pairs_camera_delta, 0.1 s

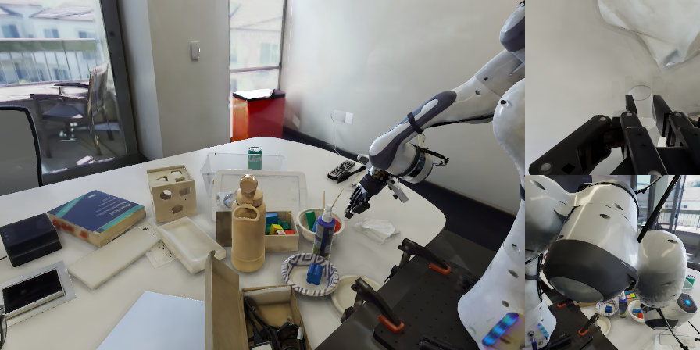R 301 133 1061, -44 78 45, -14 43 -89, 22. Camera 630, 4 -89 -46

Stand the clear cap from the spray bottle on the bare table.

position x=-3 y=+11 z=+10 rotation rx=+0.8 ry=+0.4 rz=+0.0 grip=-22
